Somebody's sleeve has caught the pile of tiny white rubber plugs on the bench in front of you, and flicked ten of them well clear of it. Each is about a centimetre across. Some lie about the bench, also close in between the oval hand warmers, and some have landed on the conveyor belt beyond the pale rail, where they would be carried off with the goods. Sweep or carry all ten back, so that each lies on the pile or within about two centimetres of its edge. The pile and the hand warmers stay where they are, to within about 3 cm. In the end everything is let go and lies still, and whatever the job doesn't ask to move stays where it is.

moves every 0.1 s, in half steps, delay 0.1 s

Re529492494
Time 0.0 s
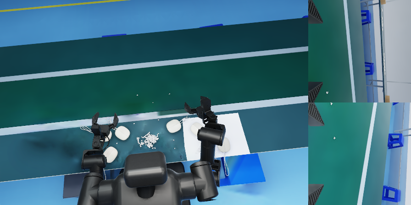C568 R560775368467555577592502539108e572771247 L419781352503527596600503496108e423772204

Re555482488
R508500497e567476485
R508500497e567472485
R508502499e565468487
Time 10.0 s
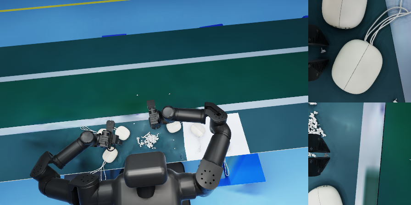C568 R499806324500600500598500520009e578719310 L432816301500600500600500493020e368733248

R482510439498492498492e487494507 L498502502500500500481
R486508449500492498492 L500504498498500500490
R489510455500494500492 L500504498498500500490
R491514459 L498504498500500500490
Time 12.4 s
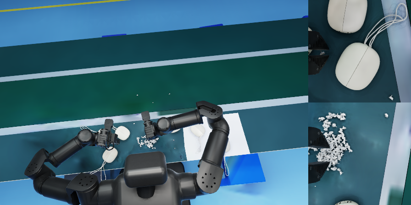C568 R495804309500600500596500526028e575711313 L432809301500600500600500493011e366726250

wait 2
R520498497 L518488501
R542494497 L536478505
R560498498500496500500 L558476506
R564502499500494500500 L564480507500504500490
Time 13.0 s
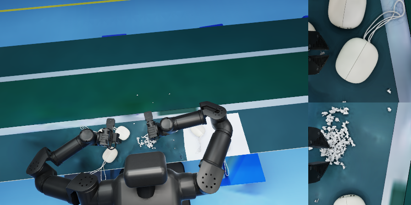C568 R500804308500600500596500527028e580710311 L436806302500600500600500494011e367728253

R568506497500494498500 L570484505
R568510497 L568486507e528508554
R562512497500496500500 L568490507500504500490e530502558
R556512496500494500500 L566494509
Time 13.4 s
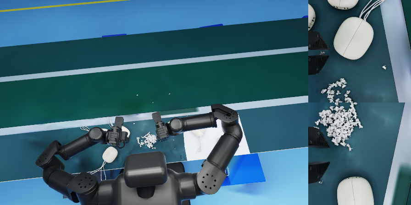C568 R514805307500600500595500531028e591708306 L450803303500600500600500492011e373732262

R548512498 L568498507
R542512497 L566502507498504500490
R534512499500498500500 L566504507e542498555
R528510498 L564506509e544494553
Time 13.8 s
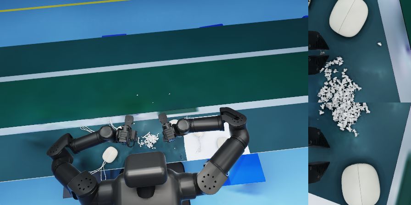C568 R524808306500600499594500534028e599707300 L466803305500600499599500489011e383736273

R524508500 L564510509500502500490
R522508500 L564512509500504500490
R518508499 L558516508
R514506499500498500500 L556518508e547488544
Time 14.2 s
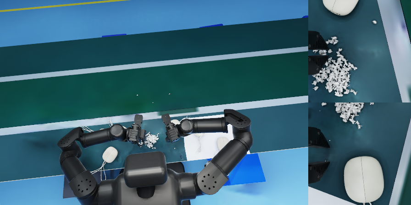C568 R528809306500600500594500534028e602707297 L479805306501600500599499487011e392736282

R512506499 L546520505e539478541
R512506501 L534518506
R512506501 L524522504
R512508501 L518524503e520484522
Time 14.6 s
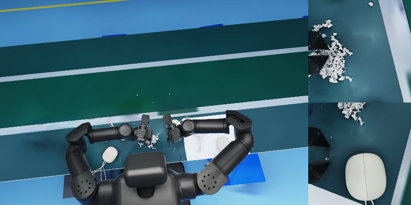C568 R530810306500600499594501535028e603707296 L487808307500600500599500487011e399735288

R512508501 L508518501500500502518e510470523
R512508501 L498506504502502504518
R508506501 L498496502500500500515
R504504500 L498490500500500500506
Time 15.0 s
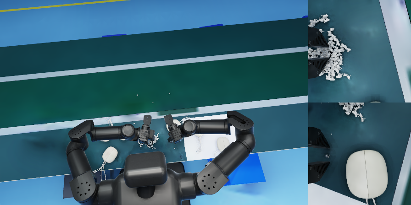C568 R531811306500600499594501535028e604707295 L488810307500600500599500487025e401730292

R504502502 L500482502e501456520
R504502502 L502478502e502444524
R502502502 L498480506
L498486500
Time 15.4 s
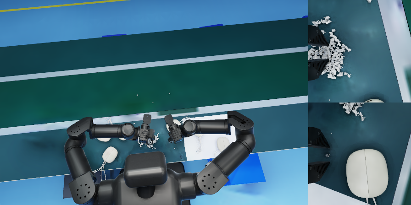C568 R531811306500600499594501535028e604707295 L488807308500600500599500487027e401725294

L500486498
L500484500e503458514
L500486502e505452516
L498492504
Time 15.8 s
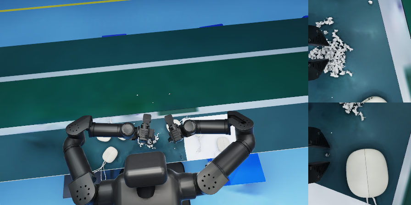C568 R532812306500600499594500535028e604708295 L488804308500600500599500487027e401721295

hold
hold
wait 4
R502512502 L485496517
R502524502 L470492532500498500500
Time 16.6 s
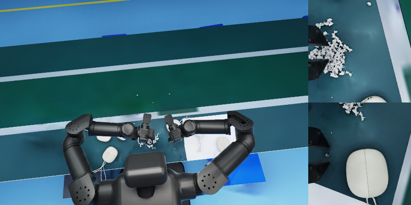C568 R532812306500600500594500535028e604708295 L488804307500600500599500486027e401718296

R500526498 L454496551500492500500
R500520496 L452500555500492500500
R500512498500500498472 L450506558502492500500e477478490
R500506498500500498472 L452508557502490500500e480480493
